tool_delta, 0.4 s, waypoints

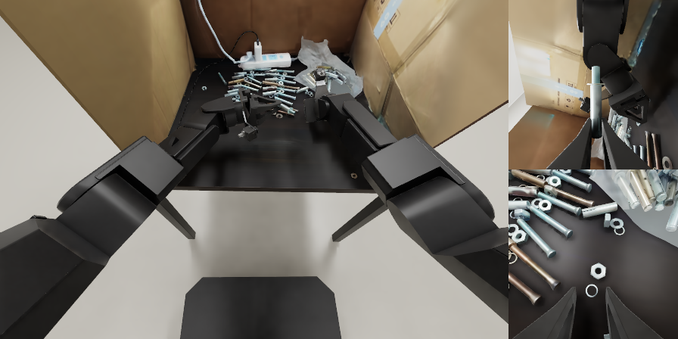R 183 537 531, -15 74 66, 98 0 21, 30. L 60 424 436, 98 -7 21, 11 97 -21, 10. Base. Camera 555, 0 87 50, 100 0 0

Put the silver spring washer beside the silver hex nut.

R503500500500499501502 L500498501500501501490 B499499500
